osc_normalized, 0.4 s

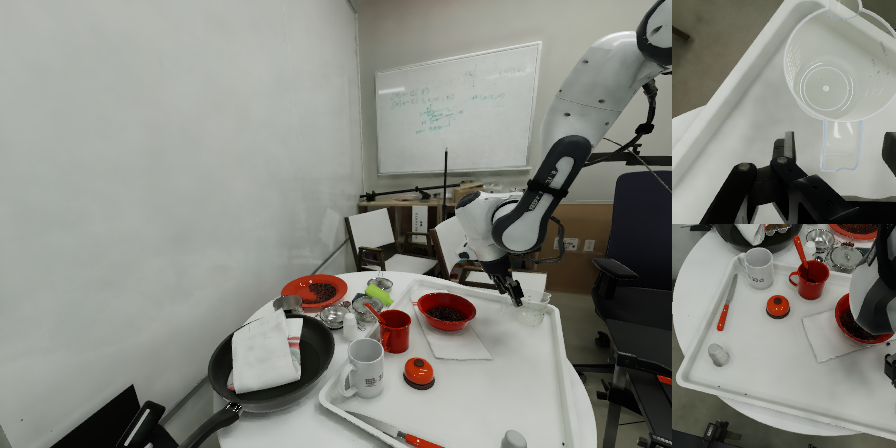R 395 -301 85, -35 -27 -90, -56 83 -3, 66. Camera 406 559 528, 55 -80 -25, -83 -55 -7

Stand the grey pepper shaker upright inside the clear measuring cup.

[0.008, 0.011, 0.068, 0.000, 0.000, 0.000, -0.50]
